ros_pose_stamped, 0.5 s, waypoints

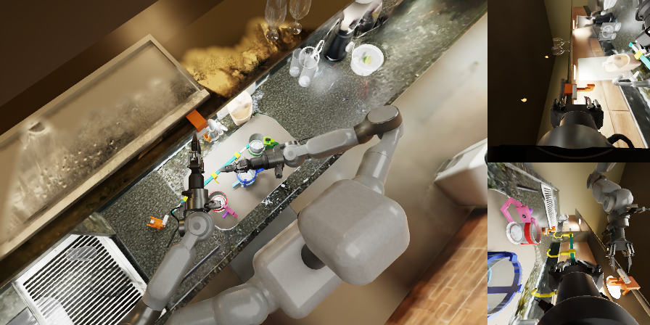R 415 29 210, 44 90 1, 0 -1 100, 12. L 497 49 409, 82 -58 1, 1 0 -100, 56. Camera 132 133 1272, 23 -18 -96, -62 -79 0
right_pose: {position: {x: 0.4154, y: 0.0289, z: 0.2100}, orientation: {x: 0.159, y: 0.685, z: 0.694, w: 0.157}}
right_gripper: {position: 0.0119}
left_pose: {position: {x: 0.4974, y: 0.0485, z: 0.4090}, orientation: {x: -0.323, y: 0.625, z: -0.631, w: 0.327}}
left_gripper: {position: 0.0564}

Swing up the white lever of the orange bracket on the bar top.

right_pose: {position: {x: 0.4155, y: 0.0289, z: 0.2101}, orientation: {x: 0.159, y: 0.684, z: 0.694, w: 0.157}}
right_gripper: {position: 0.0000}
left_pose: {position: {x: 0.4970, y: 0.0475, z: 0.4087}, orientation: {x: -0.322, y: 0.626, z: -0.631, w: 0.326}}
left_gripper: {position: 0.0150}
